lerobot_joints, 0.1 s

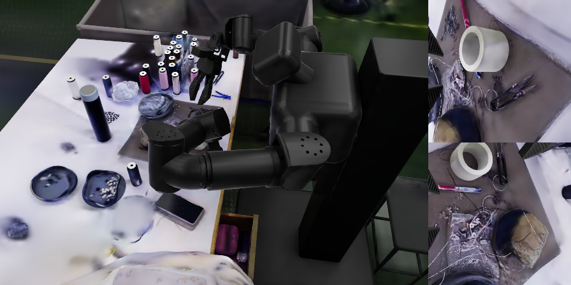R joints 21 -51 -24 -144 -13 69 66, 349 -279 344, 28 48 -83, 83 -56 -5, 37. L joints -106 22 -122 -128 -65 -6 -44, 336 -115 341, 38 -60 -71, 84 54 0, 32. Camera 114 755 1325, 10 -64 -76, -99 -16 0
{"right_j1.pos": 21.1, "right_j2.pos": -50.8, "right_j3.pos": -23.9, "right_j4.pos": -143.9, "right_j5.pos": -13.1, "right_j6.pos": 69.4, "right_j7.pos": 65.7, "right_grip.pos": 34, "left_j1.pos": -106.3, "left_j2.pos": 21.6, "left_j3.pos": -122.2, "left_j4.pos": -128.3, "left_j5.pos": -64.6, "left_j6.pos": -5.8, "left_j7.pos": -44.3, "left_grip.pos": 30}

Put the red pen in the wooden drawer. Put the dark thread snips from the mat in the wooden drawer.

{"right_j1.pos": 11.5, "right_j2.pos": -50.6, "right_j3.pos": -14.2, "right_j4.pos": -144.4, "right_j5.pos": -15.6, "right_j6.pos": 77.6, "right_j7.pos": 62.3, "right_grip.pos": 33, "left_j1.pos": -109.2, "left_j2.pos": 20.9, "left_j3.pos": -119.7, "left_j4.pos": -125.4, "left_j5.pos": -52.3, "left_j6.pos": -10.0, "left_j7.pos": -45.6, "left_grip.pos": 30}
